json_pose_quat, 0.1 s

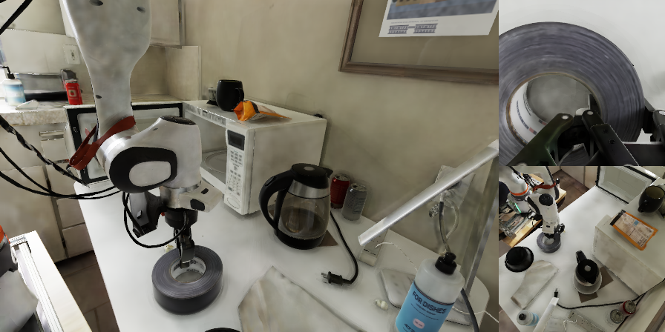R 329 -66 31, 0 1 -100, 37 93 0, 41. Camera 69 -478 483, 70 60 -39, 67 -74 7
{"arm": {"position": [0.329, -0.066, 0.031], "rotation": [0.001, -0.186, -0.983, -0.003], "gripper": 0.041}}

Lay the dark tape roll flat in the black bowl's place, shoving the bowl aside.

{"arm": {"position": [0.329, -0.066, 0.037], "rotation": [0.000, -0.185, -0.983, -0.003], "gripper": 0.000}}
